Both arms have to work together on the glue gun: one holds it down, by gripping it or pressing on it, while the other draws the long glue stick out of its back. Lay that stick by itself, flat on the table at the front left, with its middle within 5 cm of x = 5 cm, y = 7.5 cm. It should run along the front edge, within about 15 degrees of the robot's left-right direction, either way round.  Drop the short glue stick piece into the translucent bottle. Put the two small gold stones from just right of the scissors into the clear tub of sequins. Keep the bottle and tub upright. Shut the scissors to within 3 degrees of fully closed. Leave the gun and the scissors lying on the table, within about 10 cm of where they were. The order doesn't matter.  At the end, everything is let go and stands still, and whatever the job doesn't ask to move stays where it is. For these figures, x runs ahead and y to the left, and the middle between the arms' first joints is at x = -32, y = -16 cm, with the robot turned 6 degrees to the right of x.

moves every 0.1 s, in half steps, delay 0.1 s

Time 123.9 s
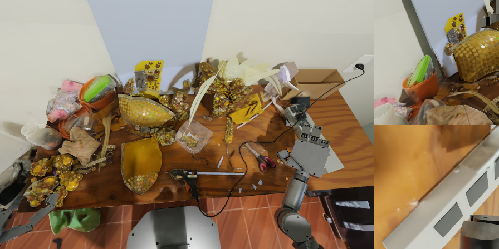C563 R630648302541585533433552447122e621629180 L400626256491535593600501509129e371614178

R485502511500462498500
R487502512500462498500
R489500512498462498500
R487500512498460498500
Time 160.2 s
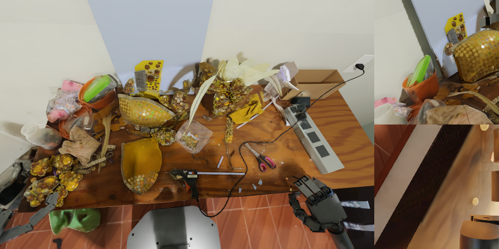C563 R629670265473580554503556417032e665611194 L400626256491535593600501509129e371614178

hold
hold
hold
hold
R498500500
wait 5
R500500498500500500495
R500500498500500500495
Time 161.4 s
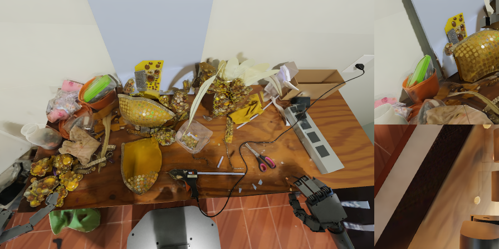C563 R629670265473580554503556417030e665611194 L400626256491535593600501509129e371614178

R500500500500500500493
R500500500500500500493
R500500500500500500493
R500500500500500500493
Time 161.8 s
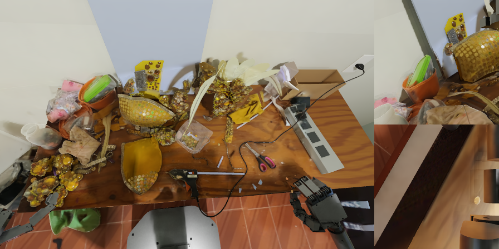C563 R629670265473580554503556417018e665611194 L400626256491535593600501509129e371614178

R500500500500500500493
R500500500500500500495
R500500500500500500495
hold
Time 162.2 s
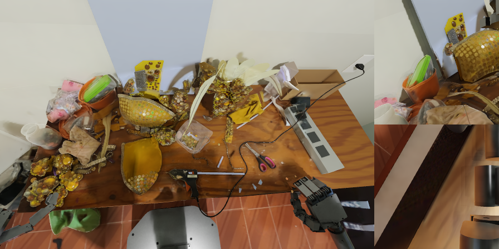C563 R629670265473580554503556417002e665611194 L400626256491535593600501509129e371614178

hold
hold
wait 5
R500488502
R499476504
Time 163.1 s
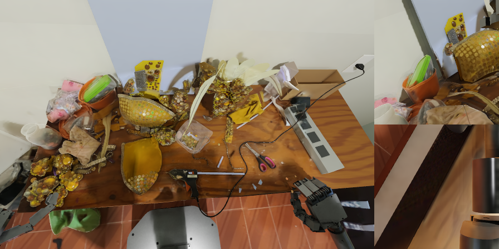C563 R629668265473580554503557418000e666610194 L400626256491535593600501509129e371614178

R502480502
R491486502
R481486504
R476486505
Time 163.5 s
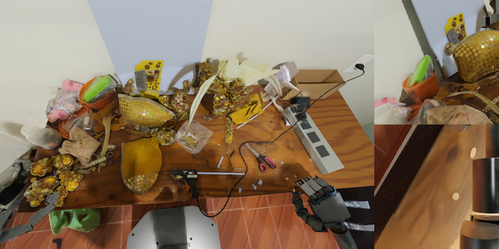C563 R627664266473579554503557418000e670607194 L400626256491535593600501509129e371614178

R476486507
R478486507
R478486506
R476486505
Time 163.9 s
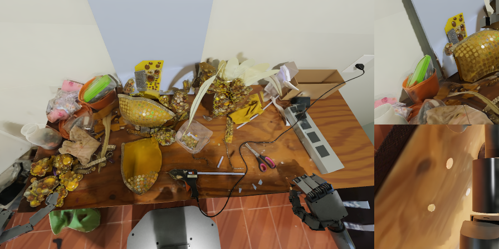C563 R622661268473579554503557418000e672604194 L400626256491535593600501509129e371614178

R485490505
R494498501
hold
hold
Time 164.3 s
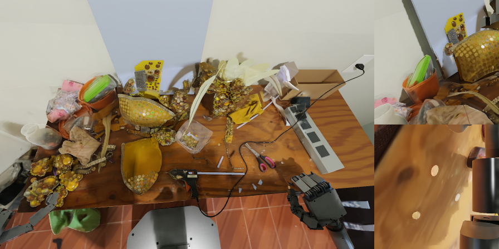C563 R620660268473580554503557418000e672604194 L400626256491535593600501509129e371614178

hold
R498500502e498502500
R491504504e498504498
R480506508496500501500e495506495
R467508511494502501500e495506493
R458510513492502500500e492510492
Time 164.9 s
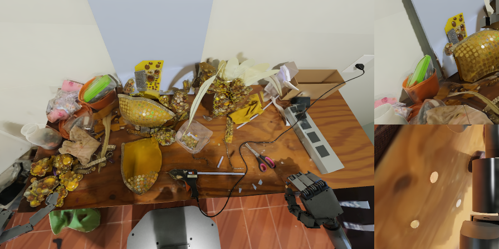C563 R616661270474581552503555416000e671605193 L400626256491535593600501509129e371614178

R449510518489500502500e490512490
R442506520490500500500e488514487
R437502519490500500500e487516485
R432498520489500502500e485516484
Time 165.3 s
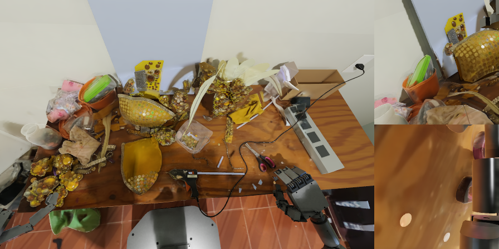C563 R604663274473585546502548412000e669607191 L400626256491535593600501509129e371614178

R430492522489498502500e483518482
R430484522488496499500e482518480
R430476520490496498500e482516480
R433470518492496498500e480518481
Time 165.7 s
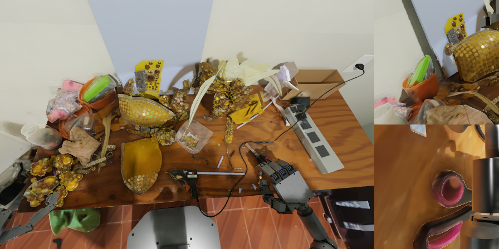C563 R590660278473588538504541409000e665611187 L400626256491535593600501509129e371614178

R437464515492494498500e478518481
R446458515493492496500e478516479
R452454512495492495500e478516481
R459452509495494495500e478516481
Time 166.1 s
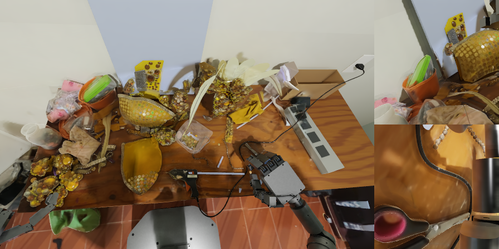C563 R578652281474591533510536407000e661614183 L400626256491535593600501509129e371614178

R468450507497494495500e478514481
R474450505497494493500e477514483
R481452502500494492500e479512483
R488456499499494494500e481510486
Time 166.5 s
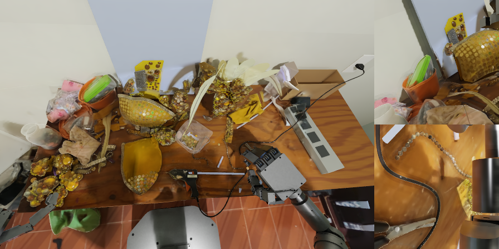C563 R572641282477593530516534407000e657617179 L400626256491535593600501509129e371614178

R494460499499496494500e481510486
R498464498499498494500e482508488
R500470498501498494500e486506489
R499476496501498496500e490504492
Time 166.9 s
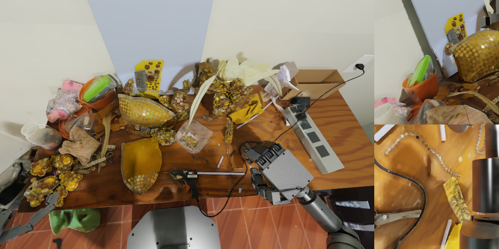C563 R571634282480594529520533408000e653619177 L400626256491535593600501509129e371614178

R503484497e491504494
R500490498e498500498
Re502500502
hold
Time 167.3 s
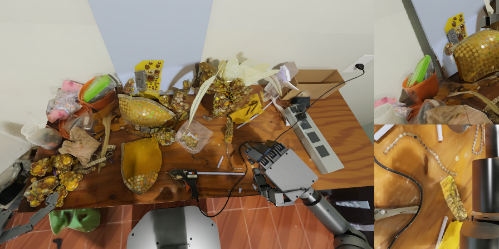C563 R571632281482594530521533408000e652619176 L400626256491535593600501509129e371614178

hold
hold
hold
R499506504498498498500e501500506
R491520514e490508518
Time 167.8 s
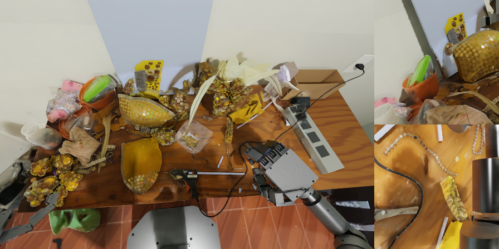C563 R571632282482594530521533408000e650620177 L400626256491535593600501509129e371614178

R479536530495500497500e471518530
R468550544493500492500e450528542
R453556557491498494500e442528559
R437558564489496494500e436526576
